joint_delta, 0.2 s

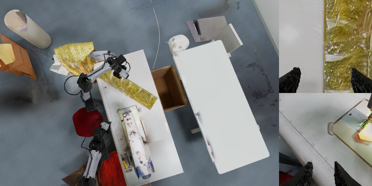R joints 67 45 15 -14 16 14, 143 -21 88, 53 53 -66, 71 -70 1, 31. L joints 24 113 94 -66 19 72, 381 340 119, 20 -27 -94, -77 -64 2, 69. Camera 428 -1 1436, 3 11 -99, 95 -30 0

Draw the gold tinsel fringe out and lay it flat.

R500500500500500500499 L500497506498503504501
